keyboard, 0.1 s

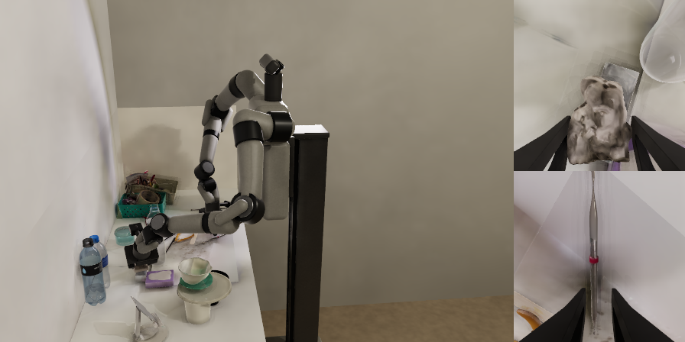R -170 899 1762, 1 100 -1, 67 -2 -75, 21. L -398 882 1491, -23 82 52, 92 0 40, 49. Base. Camera 935, 0 34 94, 100 0 0

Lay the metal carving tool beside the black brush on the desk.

L> d1 w1 x42
